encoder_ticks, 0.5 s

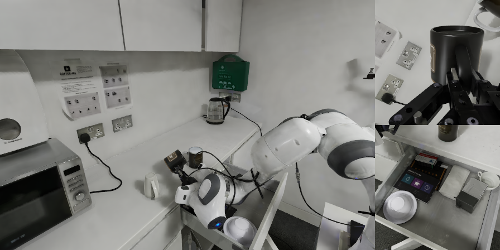R joints 46 41 -19 -101 -111 120 30, 756 217 86, 90 -43 1, -21 -46 -86, 19. Camera 225 763 612, 61 -71 -36, -76 -65 -2
2572,2510,1829,900,782,3408,2387,19

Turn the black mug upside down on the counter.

2579,2510,1814,927,847,3442,1811,0
